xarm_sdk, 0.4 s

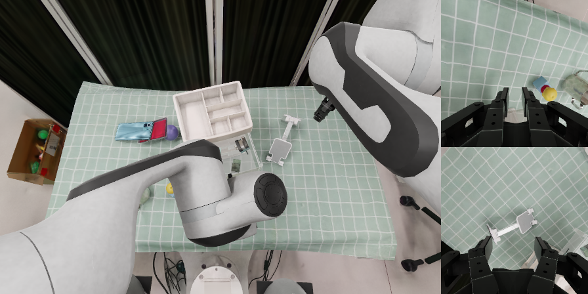R 497 -308 321, 0 0 -100, -75 66 0, 55. L 281 -21 165, 12 31 -94, -28 92 27, 18. Camera 166 -40 848, 38 0 -93, 3 -100 1
right.set_servo_cartesian([496.7, -307.6, 321.0, 179.8, 0.1, -131.5])
right.set_gripper_position(551)
left.set_servo_cartesian([280.7, -20.6, 164.8, 164.1, 11.6, -166.4])
left.set_gripper_position(182)

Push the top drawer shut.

right.set_servo_cartesian([496.5, -307.5, 320.9, 179.7, 0.1, -131.5])
right.set_gripper_position(555)
left.set_servo_cartesian([351.2, -7.8, 168.6, 161.2, 20.0, -169.8])
